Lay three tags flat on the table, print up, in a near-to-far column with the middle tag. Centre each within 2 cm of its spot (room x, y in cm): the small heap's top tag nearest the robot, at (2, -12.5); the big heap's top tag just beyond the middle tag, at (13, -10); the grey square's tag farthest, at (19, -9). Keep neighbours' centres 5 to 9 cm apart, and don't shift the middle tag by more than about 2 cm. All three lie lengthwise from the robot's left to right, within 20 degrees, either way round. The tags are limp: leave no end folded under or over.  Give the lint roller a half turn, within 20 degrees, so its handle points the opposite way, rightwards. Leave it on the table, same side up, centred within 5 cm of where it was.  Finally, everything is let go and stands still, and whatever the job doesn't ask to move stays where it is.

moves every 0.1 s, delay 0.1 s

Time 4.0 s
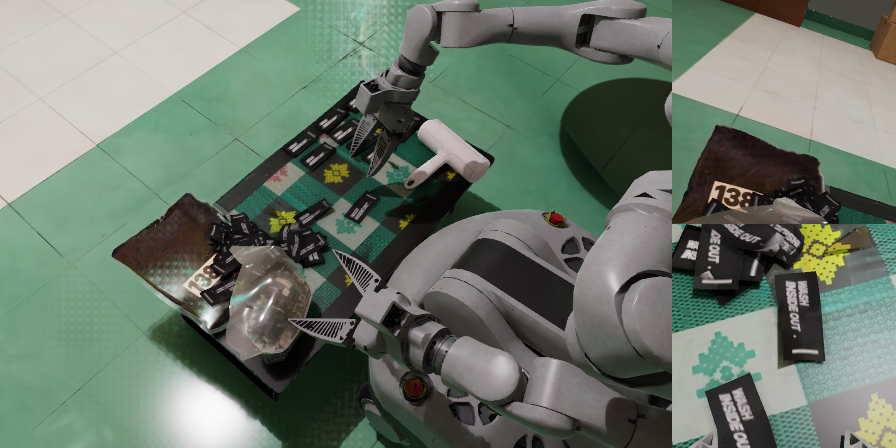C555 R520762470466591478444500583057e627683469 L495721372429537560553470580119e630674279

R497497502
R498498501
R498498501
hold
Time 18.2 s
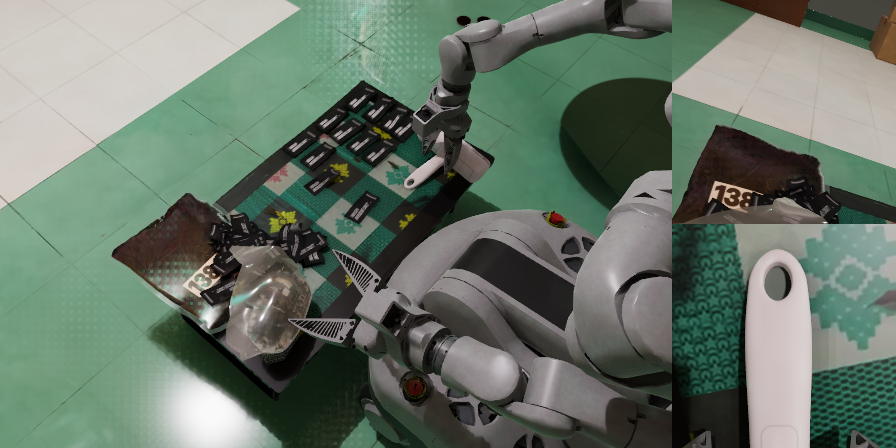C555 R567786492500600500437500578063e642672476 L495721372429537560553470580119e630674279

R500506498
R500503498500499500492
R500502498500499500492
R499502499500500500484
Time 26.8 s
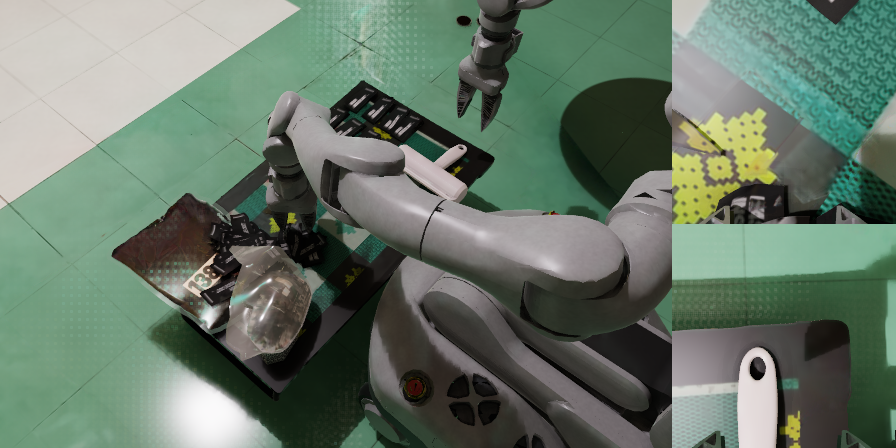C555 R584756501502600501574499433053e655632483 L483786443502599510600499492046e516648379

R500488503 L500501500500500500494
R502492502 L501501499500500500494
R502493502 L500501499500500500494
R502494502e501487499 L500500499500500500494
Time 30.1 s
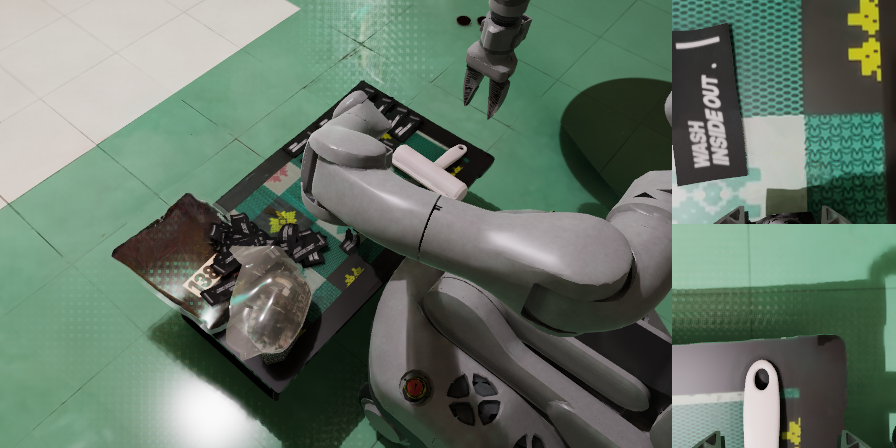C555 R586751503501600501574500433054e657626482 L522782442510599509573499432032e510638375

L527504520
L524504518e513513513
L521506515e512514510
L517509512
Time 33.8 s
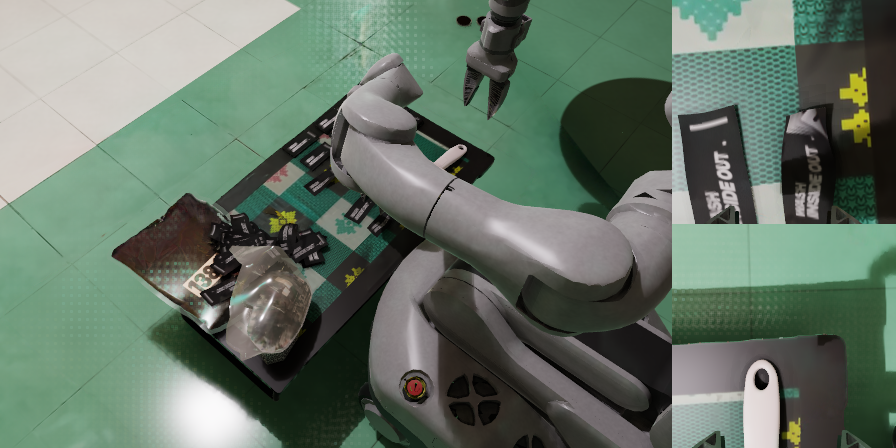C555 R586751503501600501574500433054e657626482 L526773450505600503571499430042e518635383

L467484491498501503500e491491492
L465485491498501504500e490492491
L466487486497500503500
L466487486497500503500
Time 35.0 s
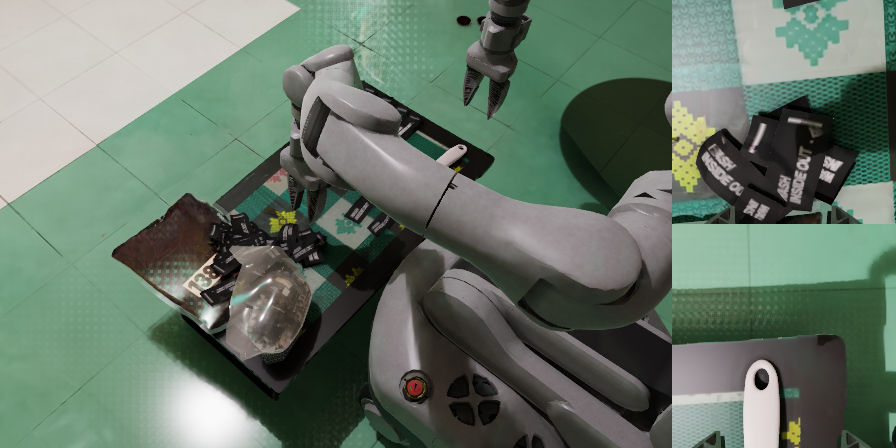C555 R586751503501600501574500433054e657626482 L486760433491599490570499428044e513625376

L466492486498501503505e494500493
L466492487498500503505
L467494486497500503500
L469495486497500502500
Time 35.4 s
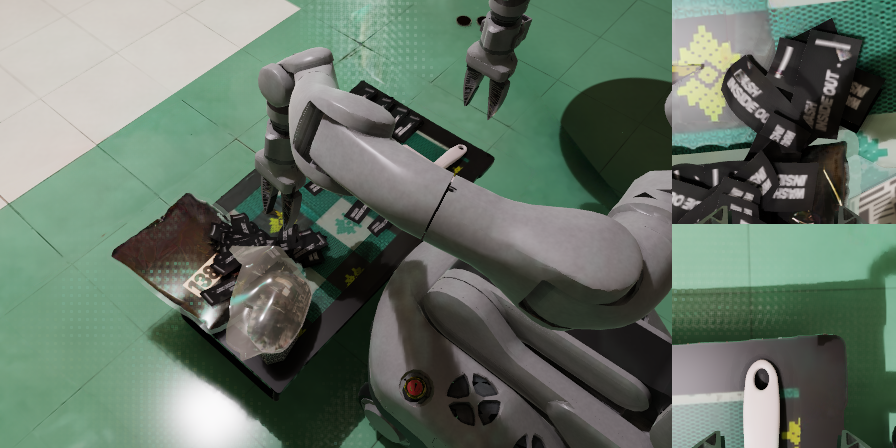C555 R586751503501600501574500433054e657626482 L474757428488598487570499428049e511624375

L481496492
L484496493499500502500
L484497492
L483496493499500502500
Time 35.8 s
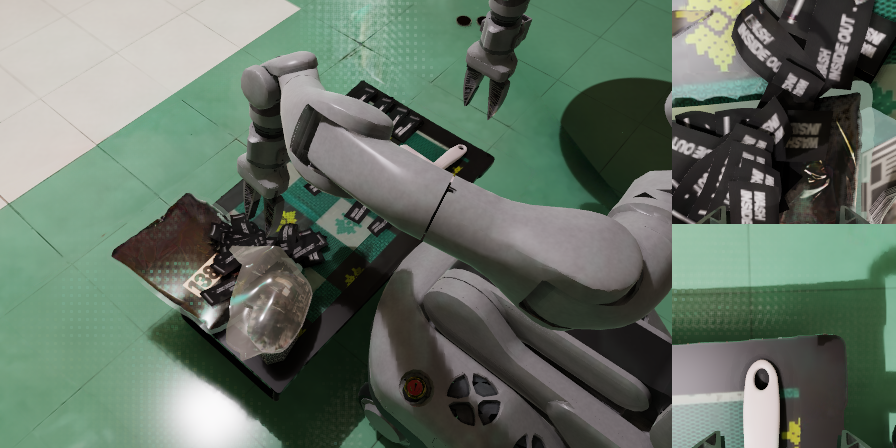C555 R586751503501600501574500433054e657626482 L466756424485598485570499428050e510625374

L485496495
L488497496
L491497496499501501500
L492498497e505498505
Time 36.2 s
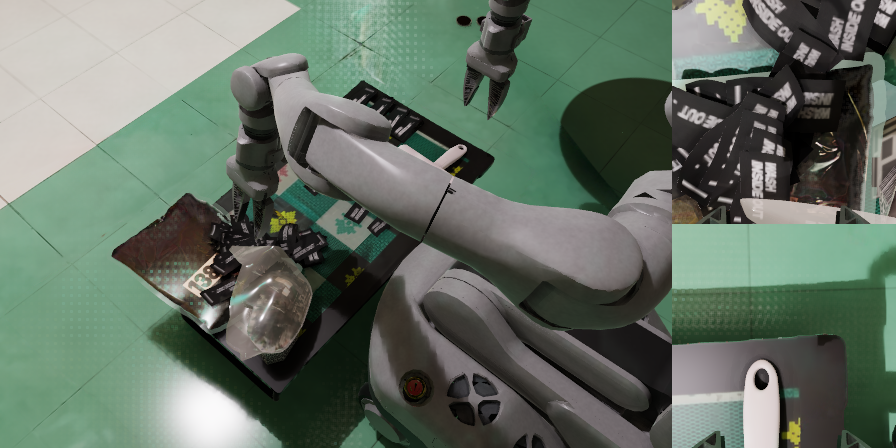C555 R586751503501600501574500433054e657626482 L461756422484597484570499428050e510625374

L493498498e505498505
L493496503
L493496501
L494497499499500501500
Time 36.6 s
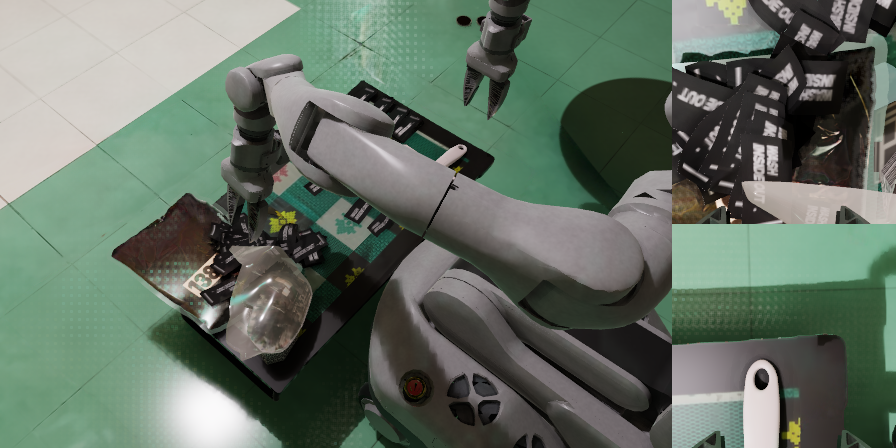C555 R586751503501600501574500433054e657626482 L459755420484597483570499428050e511625375

L496498499
L498499501
hold
hold
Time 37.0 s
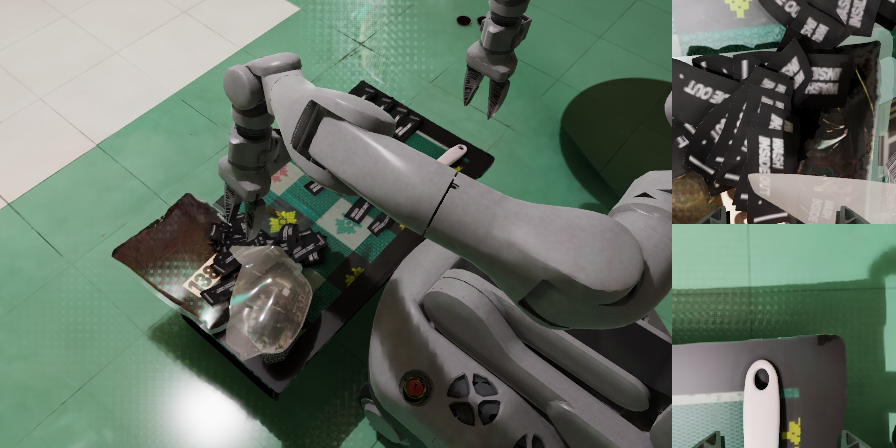C555 R586751503501600501574500433054e657626482 L458755420483597482570499429050e511626375

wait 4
L500512503502500498500
L501525505504501496500
L501534506505501495500
L501533505504500496500
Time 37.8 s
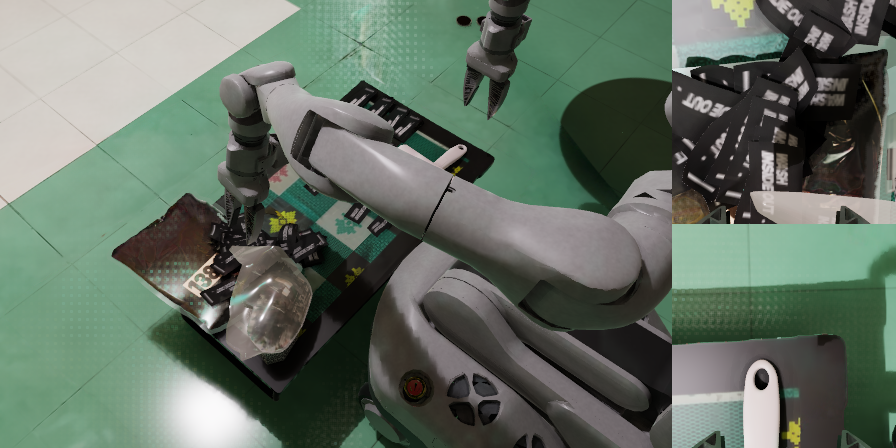C555 R586751503501600500574500433054e657626482 L458762422487598486569499427050e511630375

L500528504504500497500
L501518504503500498500
L499514501
L498513500
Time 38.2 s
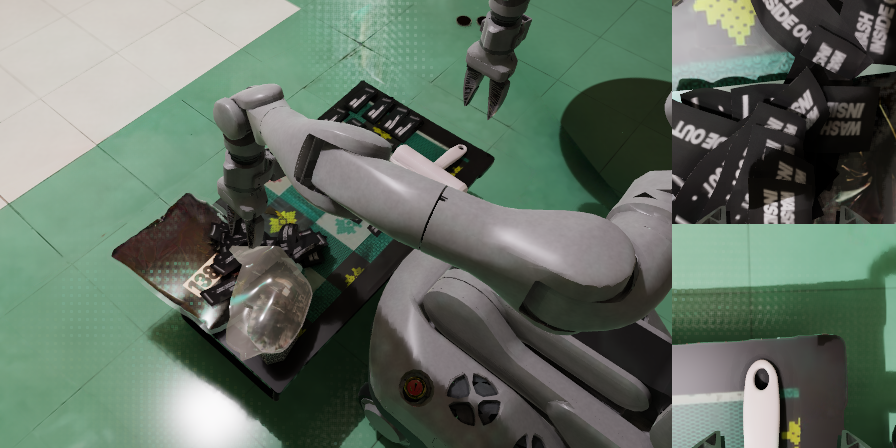C555 R586751503501600500574500433054e657626482 L458770423490599489569499428050e511637376

L498513500
L499511501
L499509501
L500507501
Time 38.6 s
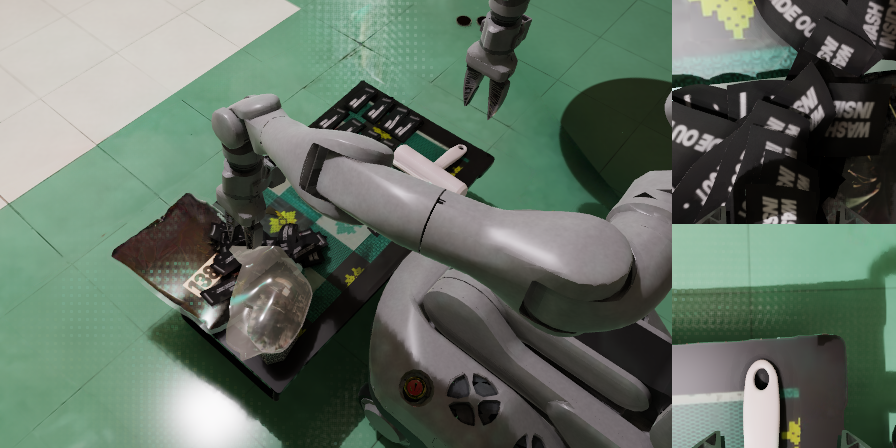C555 R586751503501600500574500433054e657626482 L457774422490599489569499428050e512642377

L499506501
L499506502
L500506502
L501505501
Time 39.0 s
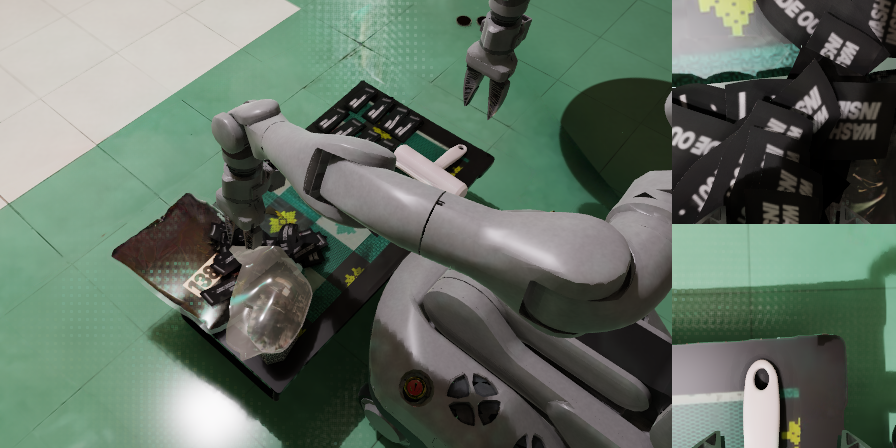C555 R586751503501600500574500433054e657626482 L457777422490599489569499428050e513644377

L500503502500500499495
L499501502501500500495e503503503
L501501502501500500494e500499501
L501498503501500500494
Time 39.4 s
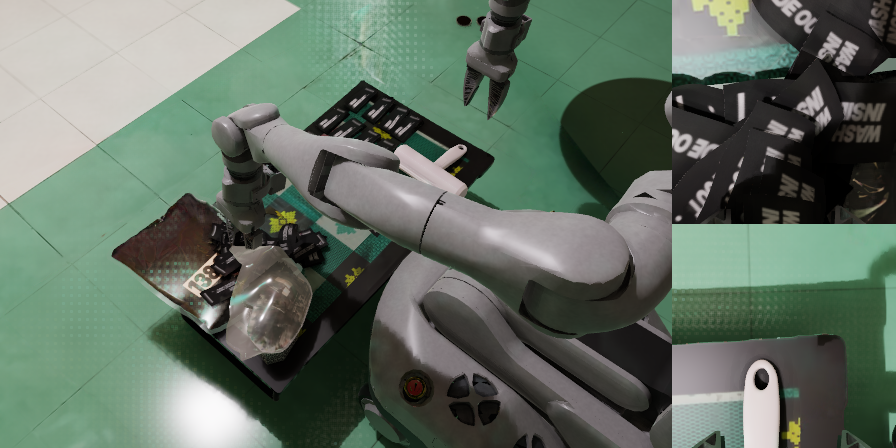C555 R586751503501600500574500433054e657626482 L457778422490599490569499427045e514646378

L498498501500500500494
L498499500500500500494
L501500501500500500494
L502500501500500500494
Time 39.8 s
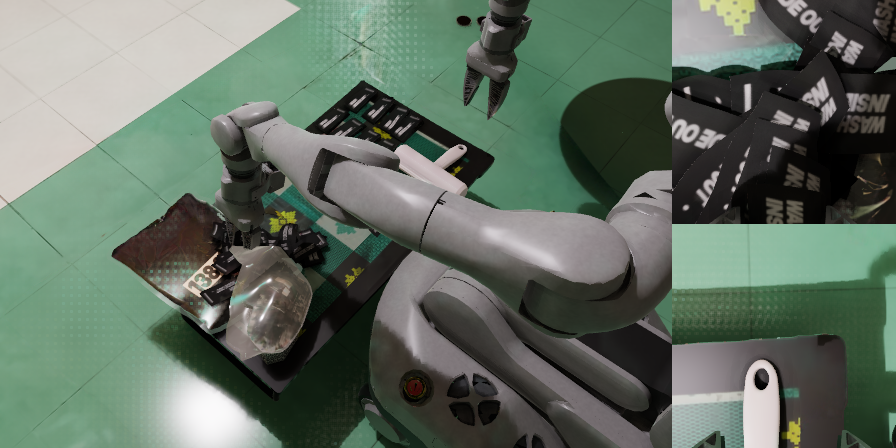C555 R586751503501600500574500433054e657626482 L456778422490599490569499427035e514646378

L500500501500500500494
L499499501500500500495
L500500500500500500495
L502501499500500500507
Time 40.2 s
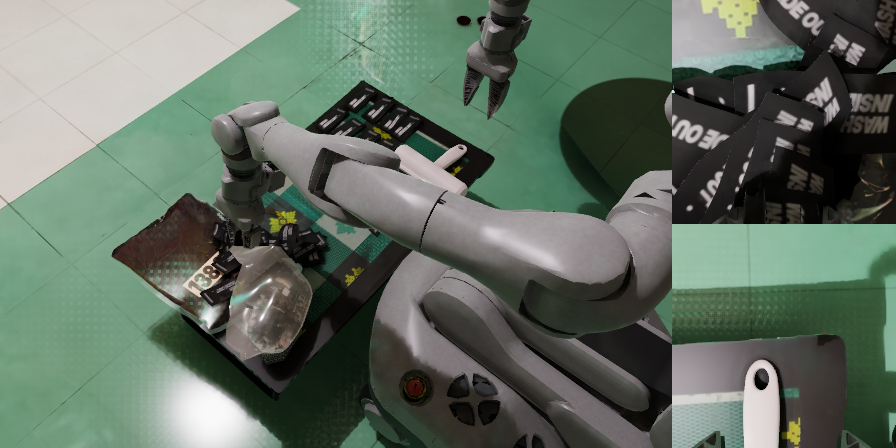C555 R586751503501600500574500433054e657626482 L456777422490599490569500427034e515646378

hold
L498499500
L498499500
hold
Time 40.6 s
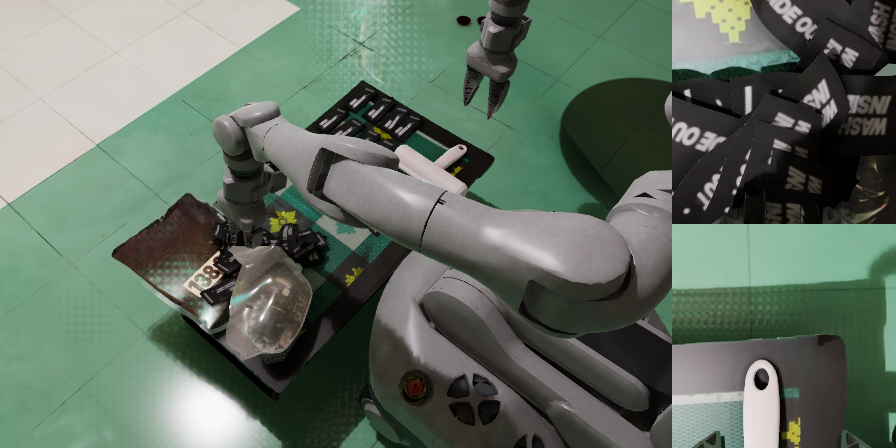C555 R586751503501600500574500433054e657626482 L457778422490599490569499427034e514645378

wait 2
L499497500
L500495500
L500492500
L500491500
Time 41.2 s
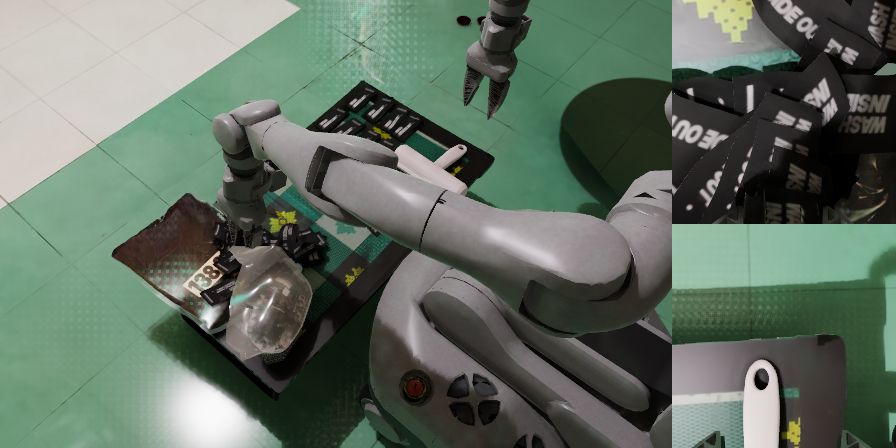C555 R586751503501600500574500433054e657626482 L457777422490599490569499427034e514644378

L507492509
L516495517501500499500
L525498524503500499500
L528500525505500498500
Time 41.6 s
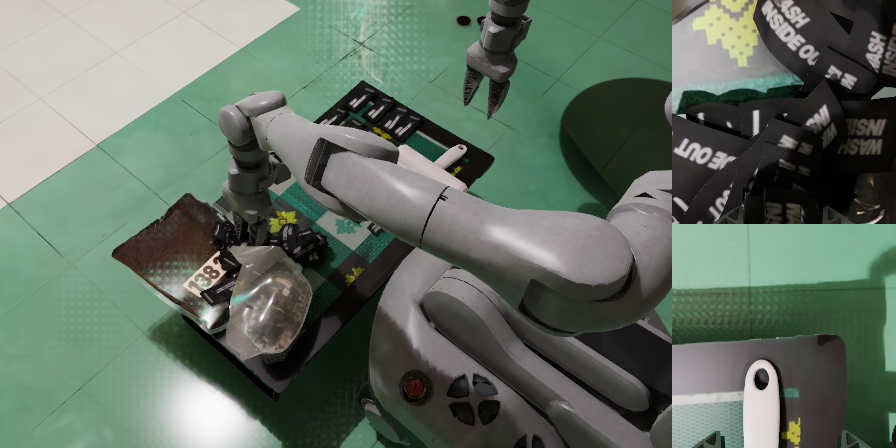C555 R586751503501600500574500433054e657626482 L462774427491599492569500428034e514641378

L520500517504500499500
L518502516504500499500
L523504522506499498500
L523504521505500498500
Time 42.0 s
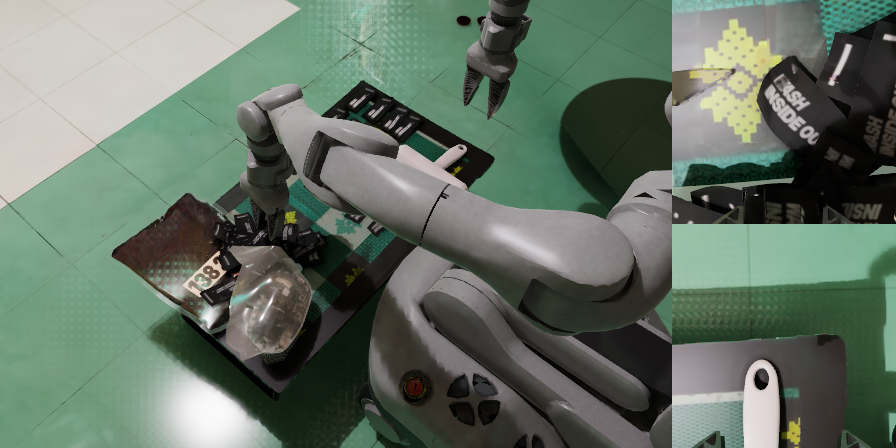C555 R586751503501600500574500433054e657626482 L470775435492600498569504428034e514639378

L522505519505500499500
L525507524506500499500
L525507522505500498500
L525508522505500498500
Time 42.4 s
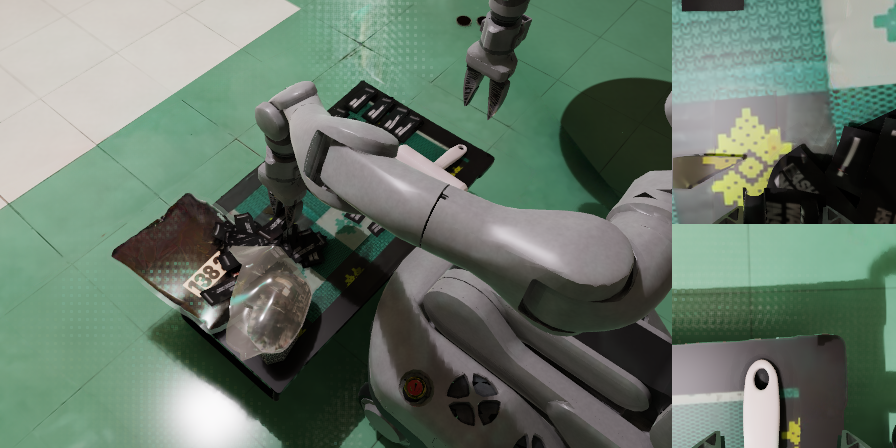C555 R586751503501600500574500433054e657626482 L479777445494600507570509429034e514639378

L527509524505500498500e501511500
L527510522505500498500e501512500
L527512518504500498500
L529509521504500498500
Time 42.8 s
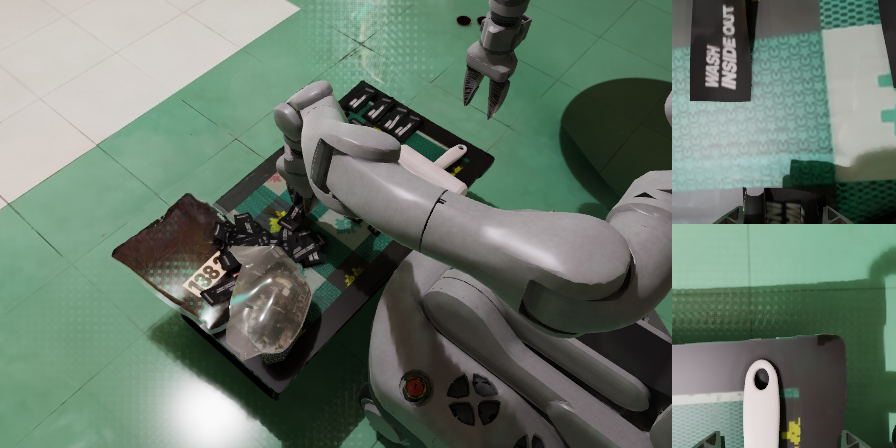C555 R586751503501600500574500433054e657626482 L488779454496599514570512430034e514641379

L530506523504500498500
L530506521503500499500
L530505522503501499500
L530505521503501499500
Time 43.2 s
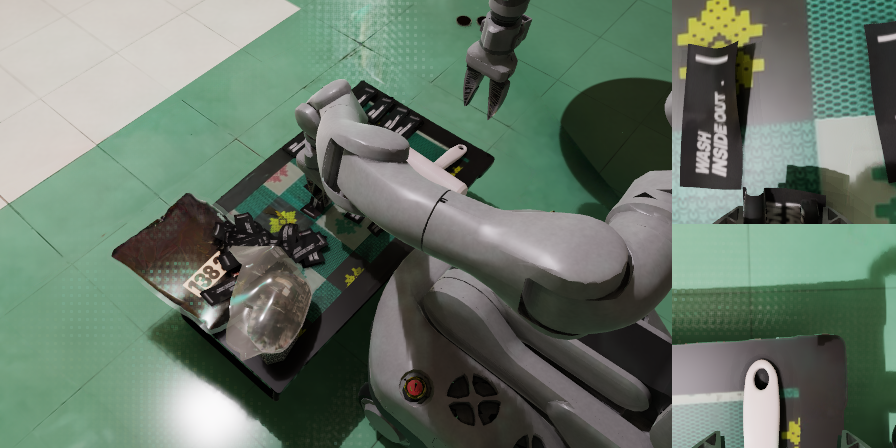C555 R586751503501600500574500433054e657626482 L500781464498598519570515430034e518644382

L527506519503500499500e509511505
L523507516e509512505
L517508511501500499500
L516508508
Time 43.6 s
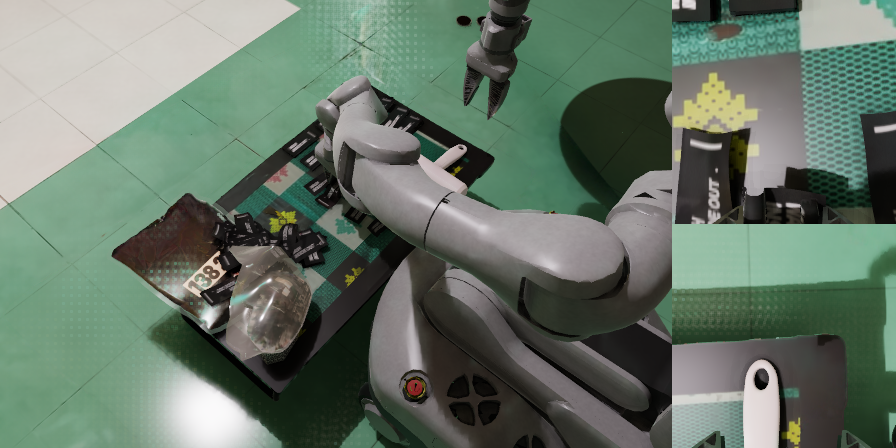C555 R586751503501600500574500433054e657626482 L507783470499597523571517431034e522647384

L512507508
L511506508
L509504506
L508503505
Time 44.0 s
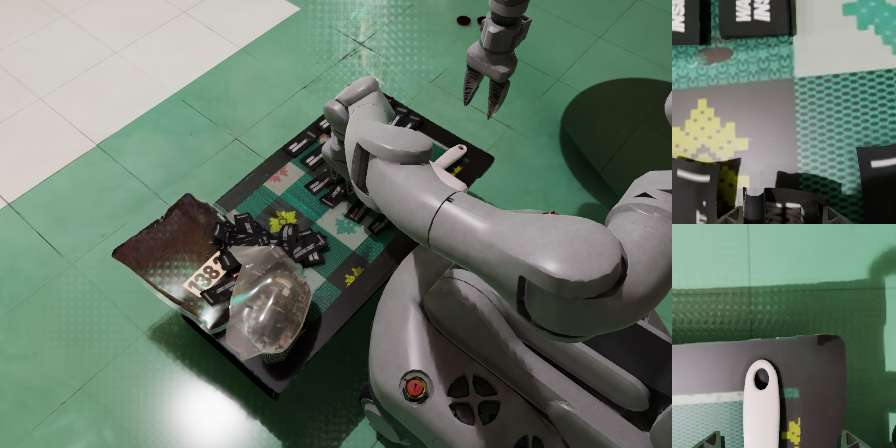C555 R586751503501600500574500433054e657626482 L511785473499597523571517432034e526650387

L507503505
L508503505
L508503505
L508503504
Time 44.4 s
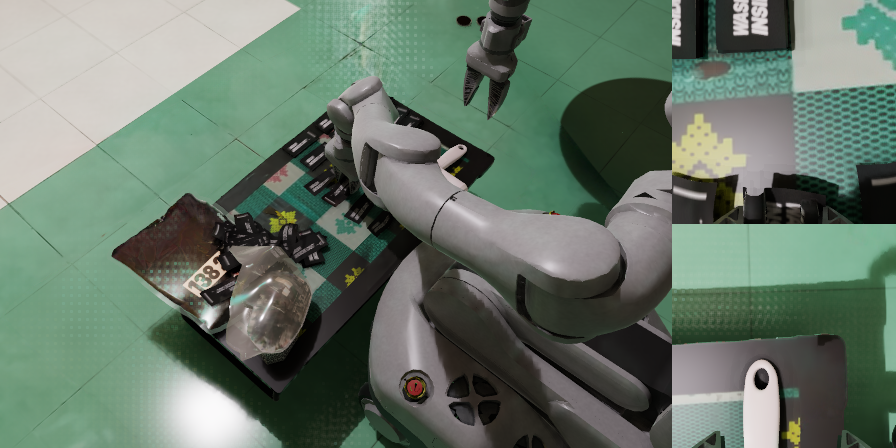C555 R586751503501600500574500433054e657626482 L512786475499597523571517432034e529652388

L507504504
L506503503
L505502502
L504501501
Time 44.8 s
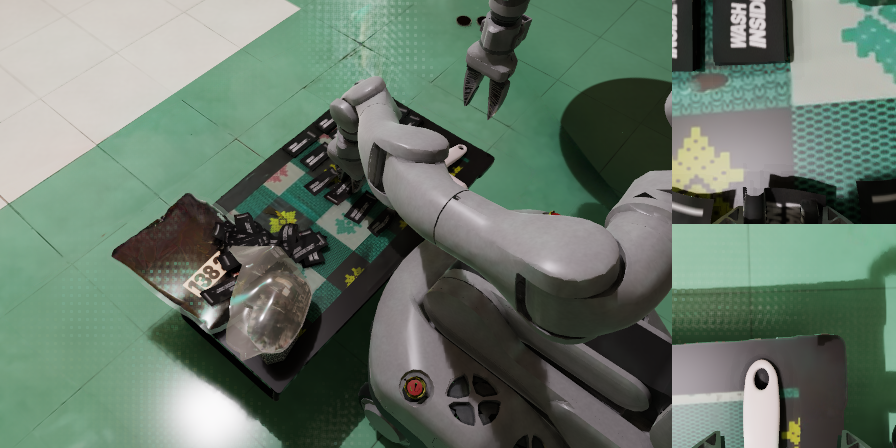C555 R586751503501600500574500433054e657626482 L514787476499597523571517432033e532653389

L503501500500501500514
L503500500500501500511
L502500500500501500507
hold
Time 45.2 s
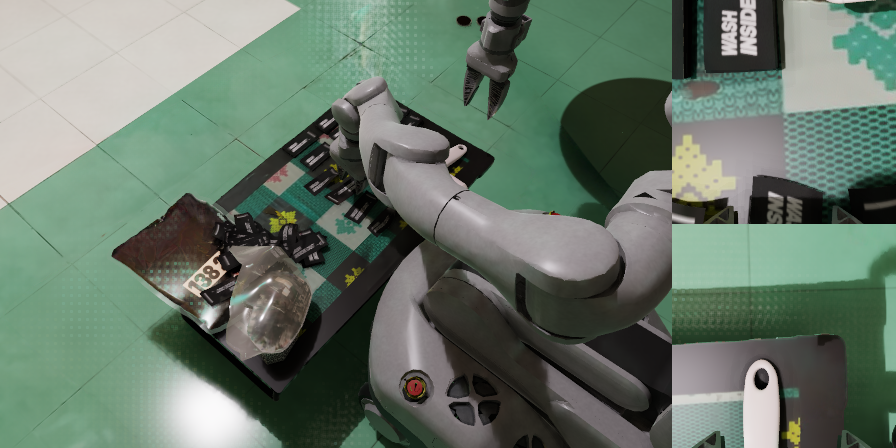C555 R586751503501600500574500433054e657626482 L515787476499597523571517431043e532653389

hold
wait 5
L501488500
L501476499
L496464491499499500505
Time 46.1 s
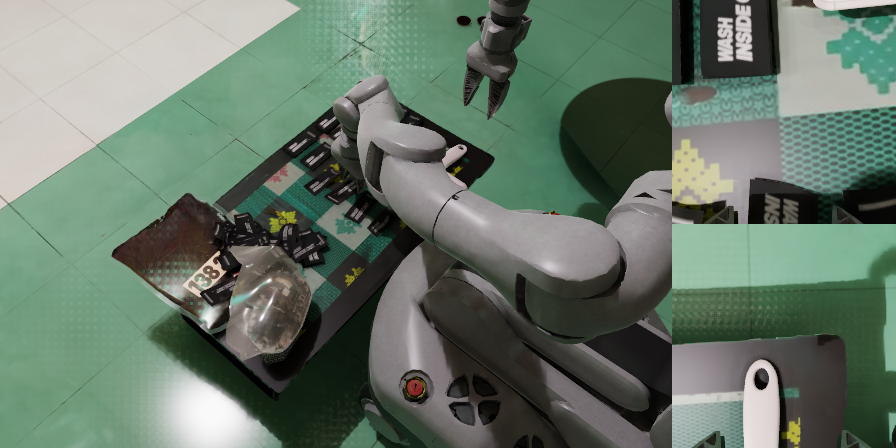C555 R586751503501600500574500433054e657626482 L516785476500597523570516430043e529650388

L492459484498499500505
L486456473495499499515
L483456464493500498513
L482456460492500498518e473466476
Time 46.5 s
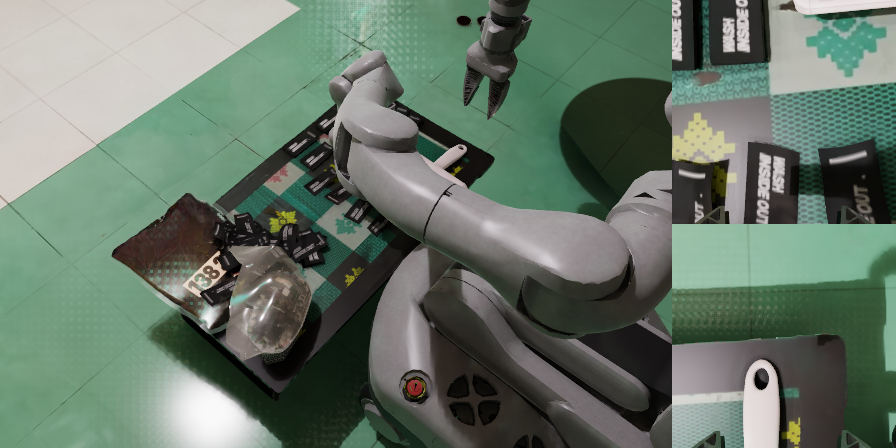C555 R586751503501600500574500433054e657626482 L514769468502598518570512429054e518638382

L481457459492499498513e476468475
L481458458493499498519
L481457458493499499513
L488473475495499499508
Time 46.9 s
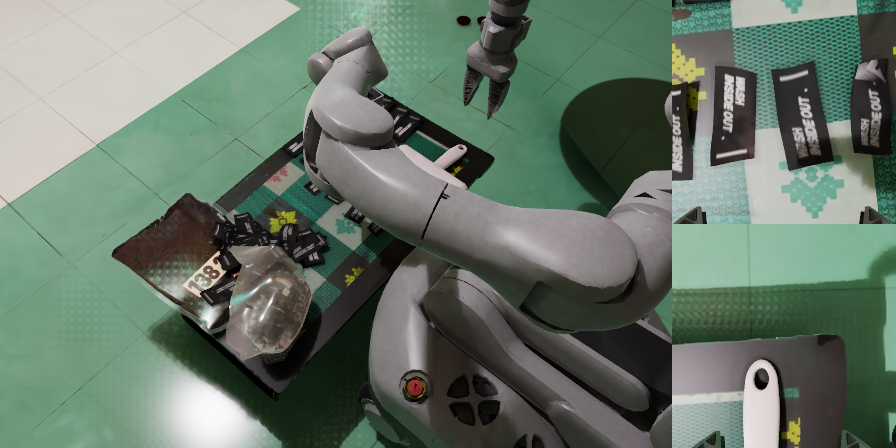C555 R586751503501600500574500433054e657626482 L509753451505600507570502428075e510626374

L494489492
L499499498
hold
hold
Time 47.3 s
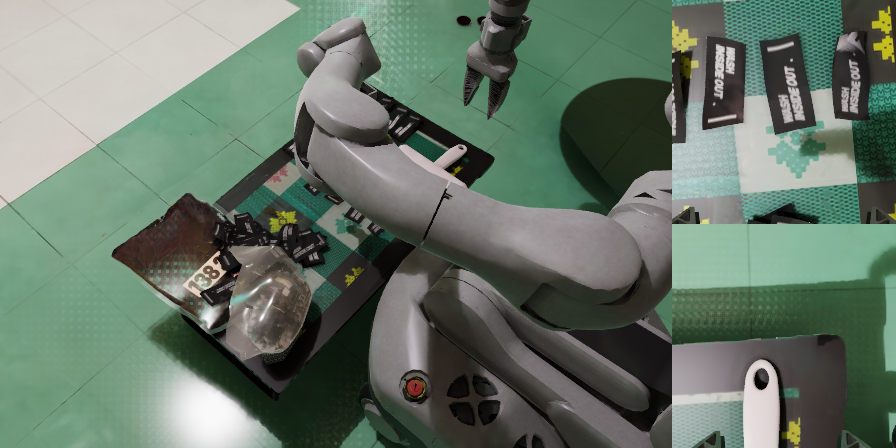C555 R586751503501600500574500433054e657626482 L506748447505600504570500429079e509621371

hold
hold
hold
hold
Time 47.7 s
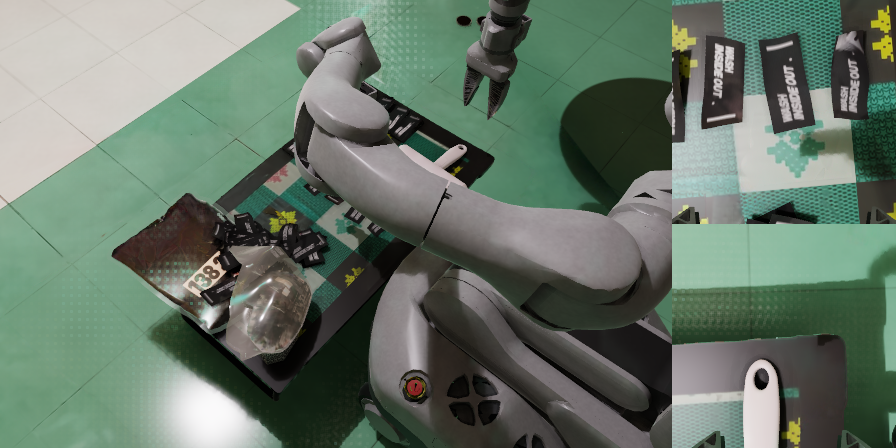C555 R586751503501600500574500433054e657626482 L506748447505600504570499429079e509621371

hold
hold
hold
hold
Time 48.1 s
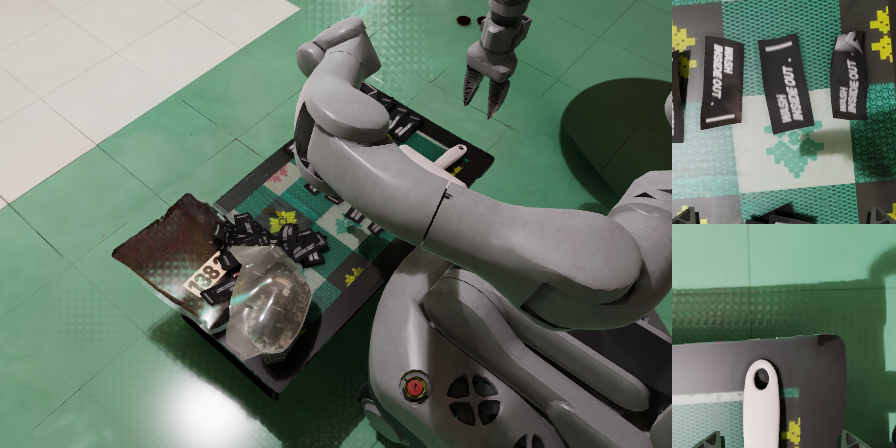C555 R586751503501600500574500433054e657626482 L506748447505600504570499429079e509621371

hold
hold
hold
hold
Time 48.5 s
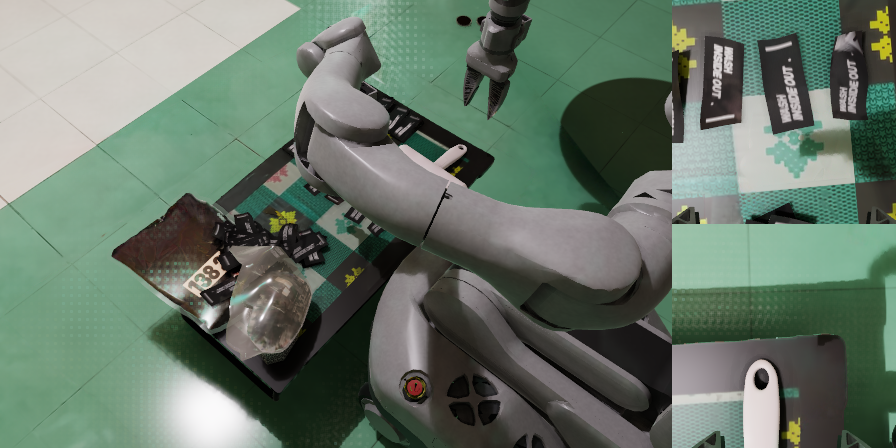C555 R586751503501600500574500433054e657626482 L506748447505600504570499429079e509621371

done
